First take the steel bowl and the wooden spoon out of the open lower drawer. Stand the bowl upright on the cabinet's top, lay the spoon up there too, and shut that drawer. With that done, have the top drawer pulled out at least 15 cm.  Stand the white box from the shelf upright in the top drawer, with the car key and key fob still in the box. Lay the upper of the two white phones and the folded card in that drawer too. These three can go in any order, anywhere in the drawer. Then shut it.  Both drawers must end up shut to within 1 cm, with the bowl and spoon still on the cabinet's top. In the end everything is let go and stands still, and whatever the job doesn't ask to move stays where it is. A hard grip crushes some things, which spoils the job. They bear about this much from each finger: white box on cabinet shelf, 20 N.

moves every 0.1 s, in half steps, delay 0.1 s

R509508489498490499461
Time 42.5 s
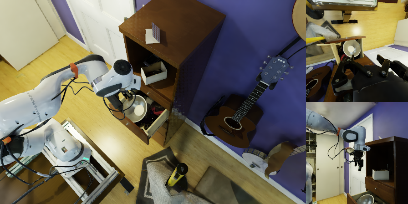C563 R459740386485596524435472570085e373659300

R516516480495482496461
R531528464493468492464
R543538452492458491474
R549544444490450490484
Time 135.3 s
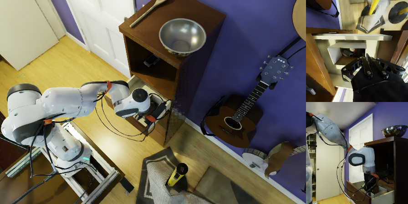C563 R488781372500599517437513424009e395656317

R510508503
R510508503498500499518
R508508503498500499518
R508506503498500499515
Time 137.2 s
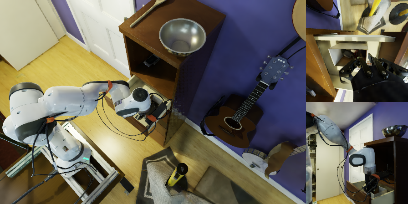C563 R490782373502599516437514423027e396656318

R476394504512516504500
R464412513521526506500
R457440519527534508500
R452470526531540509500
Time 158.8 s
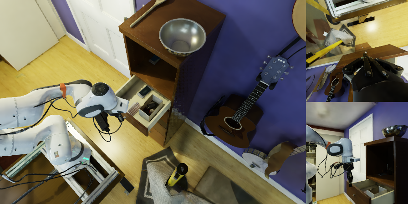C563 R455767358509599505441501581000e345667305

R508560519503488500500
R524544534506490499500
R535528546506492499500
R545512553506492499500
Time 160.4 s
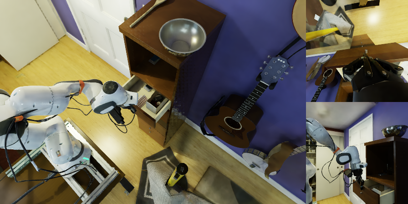C563 R472777380520596517433501575000e372657315

R581500604518490486500
R585500605520490485500
R580500596518492486500
R581502594517492485500
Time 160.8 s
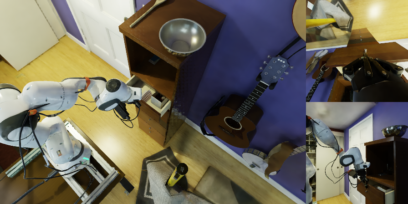C563 R480777390526594524431500573000e381656319

R579502590516492487500
R567502573514494488500
R561502565510494490500
R555504556508496493500
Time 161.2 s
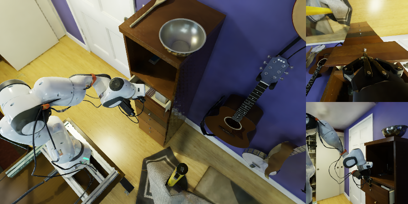C563 R486776399530591530430499571000e388656324

R552504554505496494500
R552504551504498495500
R547504544504498495500
R545502543504498495500
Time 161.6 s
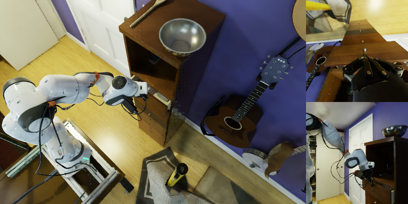C563 R489776403530590531429499570000e392656326

R543504542504498495500
R543504542
R543504542
R543504542
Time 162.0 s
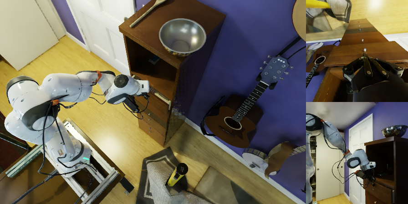C563 R491776405530590532429499570000e394657328

R543504542
R540504537
R535504533
R533504529
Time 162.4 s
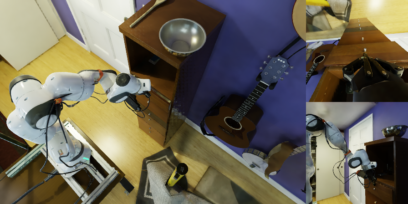C563 R493776407530590532428499570000e396657329

R530504526
R529504525
R527504524
R525504523
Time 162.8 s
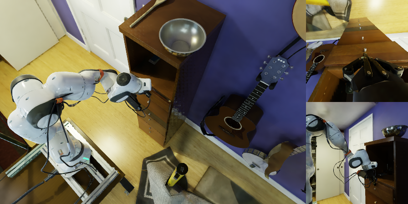C563 R494776408530590532428499570000e397657330

R520504516
R514502508
R509500505
R508494506
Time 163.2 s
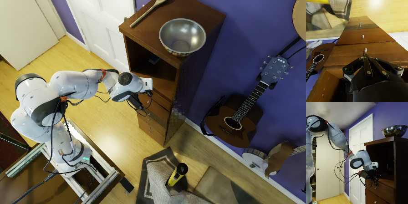C563 R496778410531589533428499570000e400658332

R505494507
R505492507
R505492507
R505492507
R505492507
R505492507
R505492507
R505492507
R488480486501500498540
R472468465501500498540
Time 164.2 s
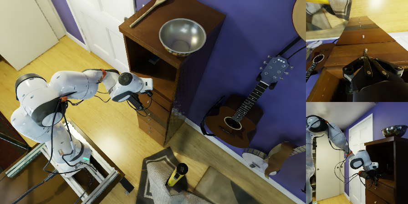C563 R497778410531589533429499570001e400658332

R469468465501500498540
R445434447501498498540
R423406427500498500540
R412400415498498503540
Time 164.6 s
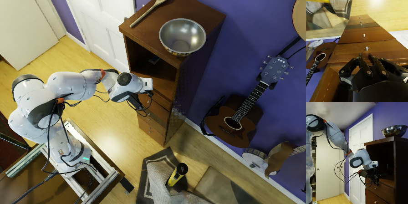C563 R497773408533588534429500571034e396657329

R408404410496498505540
R421438423496498505537
R438472436496498505528
R451500449495500503519
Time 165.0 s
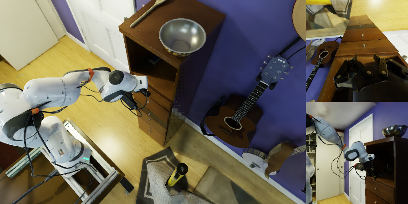C563 R491758402534587535429499570071e383656319

R461514459493498505510
R464516464493498505500
R468512467493500505500
R472506471
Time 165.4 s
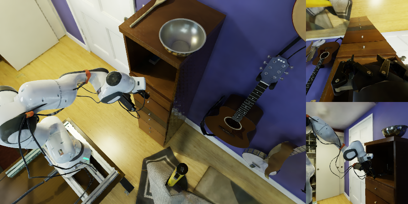C563 R488759399533588534429499570086e379656316

R479498478
R486496489
R494496498
hold
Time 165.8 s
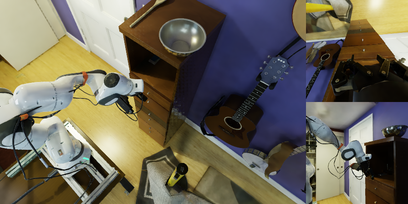C563 R485759396532589533429500570086e376656315

R503502505
R505502504
R505502504
R505502504
R505502504
R505502504
R505502504
R505502504
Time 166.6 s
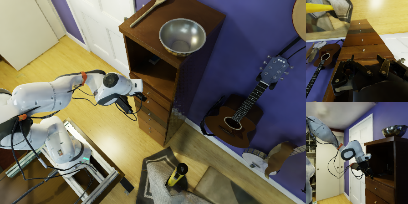C563 R485759396532589533429500570086e375656314

R505500504
R506498505
R506498505
R505498504
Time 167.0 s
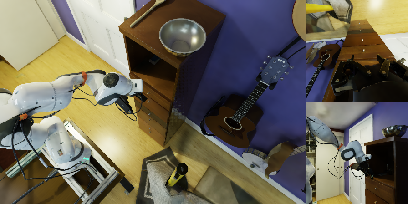C563 R485759396532589532429500570086e376656315

hold
hold
hold
hold
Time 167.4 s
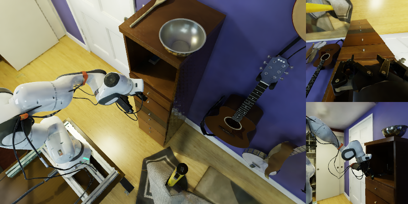C563 R485759396532589532429500570086e376656315

hold
hold
hold
hold
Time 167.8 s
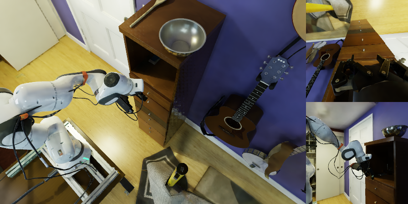C563 R485759396532589532429500570086e376656315

hold
hold
hold
hold
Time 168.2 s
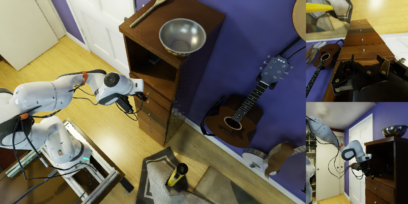C563 R485759396532589532429500570086e376656315

hold
hold
hold
